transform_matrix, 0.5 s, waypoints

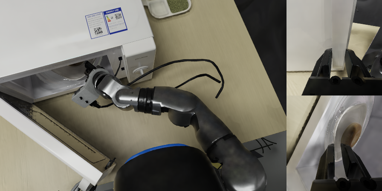R 377 125 95, 61 37 -70, 50 50 70, 12. L 63 177 113, 62 -77 -14, -78 -63 -1, 21. Camera 109 22 708, 24 -6 -97, -26 -97 0
right matrix: -0.615 0.503 0.607 0.377 0.780 0.502 0.375 0.125 -0.116 0.704 -0.701 0.095; gripper: 0.012
left matrix: 0.082 -0.780 0.620 0.063 -0.112 -0.625 -0.772 0.177 0.990 -0.006 -0.139 0.113; gripper: 0.021

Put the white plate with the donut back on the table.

right matrix: -0.621 0.492 0.610 0.381 0.774 0.505 0.381 0.127 -0.120 0.709 -0.695 0.084
left matrix: 0.081 -0.781 0.619 0.063 -0.112 -0.624 -0.773 0.177 0.990 -0.007 -0.138 0.113; gripper: 0.000
